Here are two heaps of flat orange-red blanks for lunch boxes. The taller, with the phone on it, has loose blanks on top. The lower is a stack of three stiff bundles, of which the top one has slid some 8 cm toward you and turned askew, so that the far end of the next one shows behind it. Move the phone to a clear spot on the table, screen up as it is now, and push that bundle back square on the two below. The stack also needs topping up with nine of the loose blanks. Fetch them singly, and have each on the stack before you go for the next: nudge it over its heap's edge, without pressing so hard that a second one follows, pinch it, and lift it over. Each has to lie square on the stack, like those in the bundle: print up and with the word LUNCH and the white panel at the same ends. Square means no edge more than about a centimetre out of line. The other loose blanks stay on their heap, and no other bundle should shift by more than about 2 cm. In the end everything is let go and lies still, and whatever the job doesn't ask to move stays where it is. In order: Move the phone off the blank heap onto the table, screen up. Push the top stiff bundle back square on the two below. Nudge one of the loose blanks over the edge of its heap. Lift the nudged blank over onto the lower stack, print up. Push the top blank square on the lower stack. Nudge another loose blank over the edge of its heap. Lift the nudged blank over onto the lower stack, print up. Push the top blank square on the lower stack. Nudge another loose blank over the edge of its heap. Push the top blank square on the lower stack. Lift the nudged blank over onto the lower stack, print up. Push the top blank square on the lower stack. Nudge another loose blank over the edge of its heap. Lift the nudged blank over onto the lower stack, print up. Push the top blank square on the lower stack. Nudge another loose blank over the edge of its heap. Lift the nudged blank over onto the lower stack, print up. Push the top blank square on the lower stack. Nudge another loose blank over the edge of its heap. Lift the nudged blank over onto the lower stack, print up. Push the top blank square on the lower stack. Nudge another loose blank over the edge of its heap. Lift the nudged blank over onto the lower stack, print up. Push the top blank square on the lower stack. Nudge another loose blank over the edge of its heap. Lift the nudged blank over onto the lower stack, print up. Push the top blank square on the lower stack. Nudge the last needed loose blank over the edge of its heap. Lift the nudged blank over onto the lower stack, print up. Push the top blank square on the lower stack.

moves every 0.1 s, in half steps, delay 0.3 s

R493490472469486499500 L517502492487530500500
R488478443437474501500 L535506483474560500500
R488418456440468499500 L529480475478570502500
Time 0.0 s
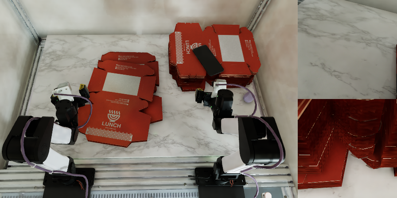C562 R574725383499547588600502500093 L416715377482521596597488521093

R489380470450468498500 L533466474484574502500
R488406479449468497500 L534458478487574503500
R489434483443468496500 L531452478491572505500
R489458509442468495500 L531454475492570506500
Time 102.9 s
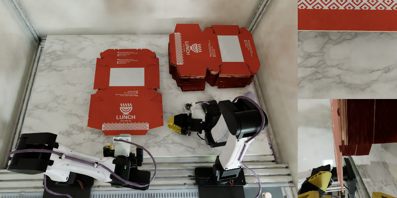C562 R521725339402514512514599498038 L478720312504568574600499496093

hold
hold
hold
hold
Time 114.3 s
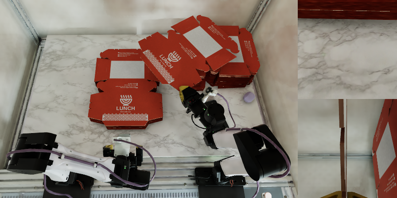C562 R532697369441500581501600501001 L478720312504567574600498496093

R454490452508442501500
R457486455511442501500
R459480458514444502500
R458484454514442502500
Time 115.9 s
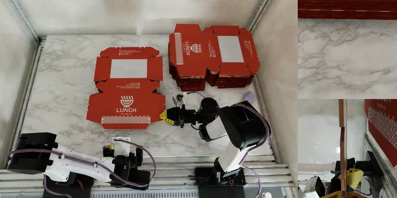C562 R511710340400505501505600500001 L478720312504567574600498496093

R496498495507496502500
R496500495
R496500495
R498502494
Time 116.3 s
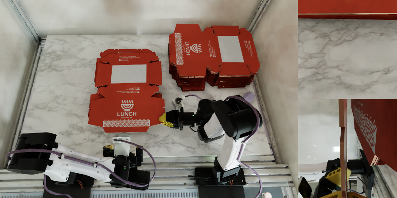C562 R511716340400507500507600499001 L478720312504567574600498496093

R499504496
hold
hold
hold
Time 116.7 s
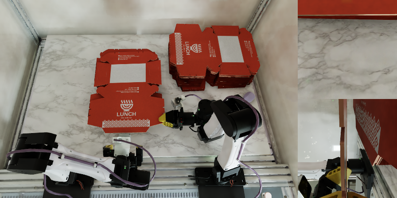C562 R511715339400506499506600501001 L478720312504567574600498496093

hold
hold
hold
R500510503502500499500
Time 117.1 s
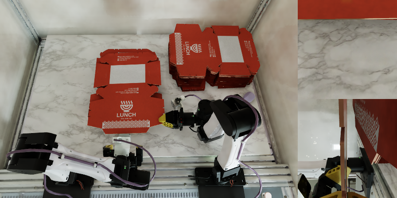C562 R511716339400506499506600501001 L478720312504567574600498496093

R498518504503500498500
R498530507503502495514
R499538508502502493509
R499536511501504494517
R500536513498504494510
R498522514499504493524
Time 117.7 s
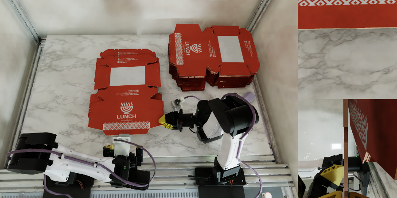C562 R511719338400507498507600501008 L478720312504567574600498496093

R500508516503506495518
R520506512499514493509
R541504511497522492500
R553504506497526492500
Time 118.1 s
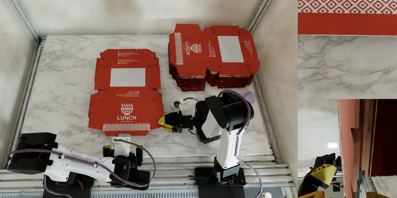C562 R511723338400510497510600501034 L478720312504567574600498496093

R559506510495528491500
R547504508497524492500
R538500506499518496500
R525504506498514497500
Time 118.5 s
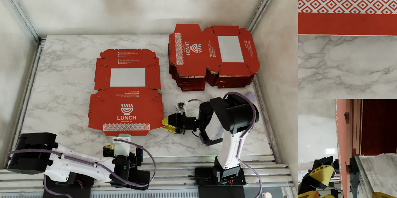C562 R516724338401511504511599500038 L478720312504567574600498496093

R517504505496510495500
R509502505498506497500
R509502505498506497500
R509504505496508498500
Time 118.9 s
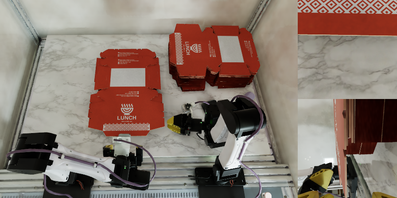C562 R521724338401513510513599500038 L478720312504567574600498496093

R509504505495508497500
R507504505496506498500
R505502506
R504502505
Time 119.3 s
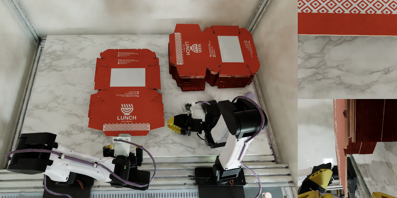C562 R521723338401513511513599501038 L478720312504567574600498496093

hold
hold
hold
hold
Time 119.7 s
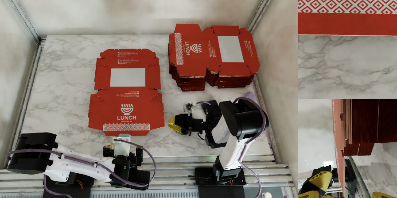C562 R522724338402514513514599499038 L478720312504567574600498496093

hold
R518512519489524486507 L506520508477506500500
R537528537476546473507 L512542516455512497500
R550520550474560467511 L512546529448510495500
R553522555474562467508 L519542531452512494500
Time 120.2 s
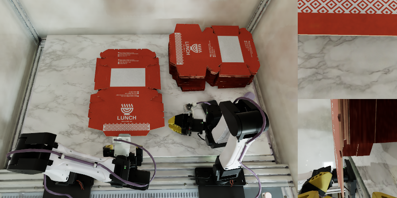C562 R522724339402515514515599498039 L478720312504568573600498496093

R551516552472560468511 L522532531468512495500
R549512553471558472508 L520524535478510495500
R549504556472560474511 L518514536489510496500
R547496560474560477507 L519506541495508497500
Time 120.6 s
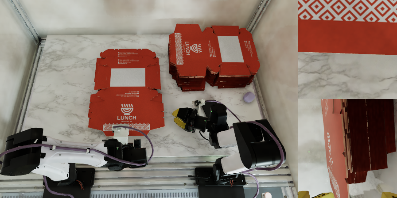C562 R528721347412527539526596491053 L476726319503582557600498499093

R549494558474562480510 L523504543498508494500
R549490558475562481507 L525504544499506496500
R547496562474564483509 L527500547501504494500
R545498567472564484506 L530494550502504493500
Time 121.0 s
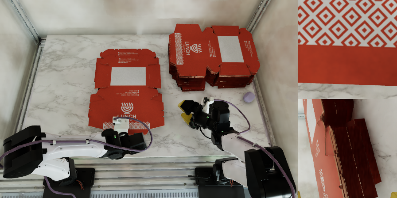C562 R536720355430541559533591475066 L475727325502585552600499498093

R542498569473564485507 L531492542502504493500
R540498570472564487505 L532490534503504495500
R540498567471564489507 L532492521503506495500
R539496566473564491505 L530494515502504493500
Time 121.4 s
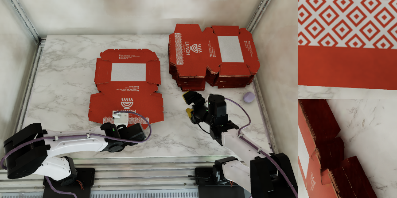C562 R542718363453554570532584457077 L474728331501586551600500498093

R537496563474564493507 L528492516502502493500
R534498560472562494505 L528492516503500490500
R530494563476556496506 L527492515503500490500
R526492566479552496500 L528492513503500490500
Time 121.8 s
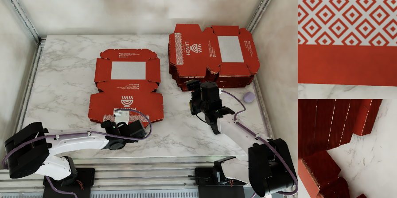C562 R547717373477565572522576438085 L474728333501586552600502496093

R521494562487536500500 L526494510501500492500
R516498559493524501500 L519496508
R513504546496514501500 L508498504
R513504543497512500500 L504498502
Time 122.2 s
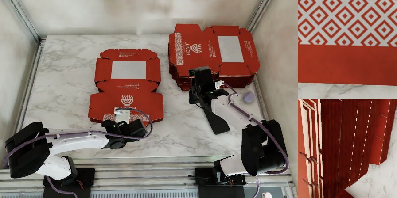C562 R551714384495573568507569428092 L476727334502585552600500496093

R509502531499508498500 L502498503
R503502520500506500500
R501502514
R503502513
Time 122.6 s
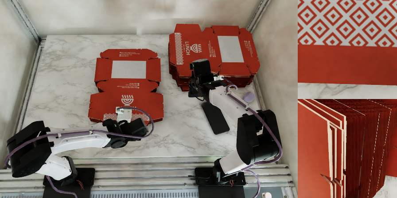C562 R552714390499574567503567426092 L477727334504586552600498496093

R503502513500506500500
R503502513
R501502512
R502500509
R502500506
hold
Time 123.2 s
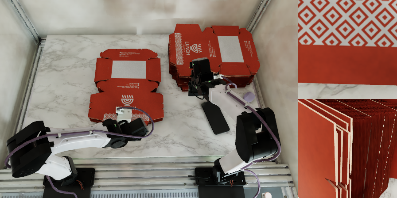C562 R552714392499574567503567426092 L477727334504586552600498496093

hold
hold
hold
L496500498497498502500
